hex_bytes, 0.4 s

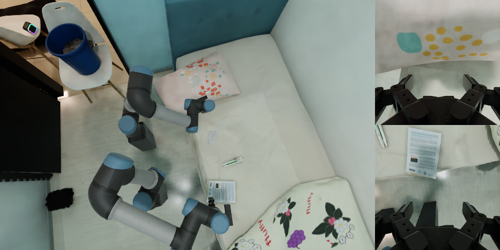R 131 1098 -178, 0 100 0, 9 0 -100, 85. L 108 1357 512, -12 96 26, 91 0 42, 85. Camera 1401, 0 96 27, 100 0 0

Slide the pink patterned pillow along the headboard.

80080080080080080000089F7FF82F7F281A835005
